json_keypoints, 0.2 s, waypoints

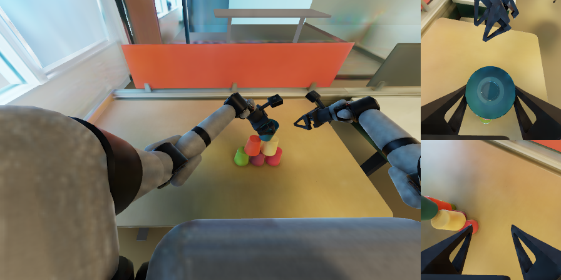R 634 -366 218, 55 38 -74, 57 -82 0, 75. L 575 -192 238, 11 -73 -67, -99 -16 0, 75. Base. Camera 64 61 683, 70 -1 -72, -1 -100 0
{"right": {"points": [568.2, -411.4, 307.0, 607.5, -326.9, 217.8, 661.3, -404.9, 217.9]}, "left": {"points": [561.0, -103.7, 318.4, 527.8, -199.3, 238.2, 621.7, -184.3, 237.8]}, "base": [0.0, 0.0, 0.000]}

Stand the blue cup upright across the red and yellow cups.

{"right": {"points": [568.0, -411.3, 306.9, 607.1, -326.3, 217.7, 661.6, -405.6, 217.9]}, "left": {"points": [561.2, -103.5, 314.1, 530.1, -198.6, 233.9, 619.4, -184.4, 233.4]}, "base": [0.0, 0.0, -0.001]}
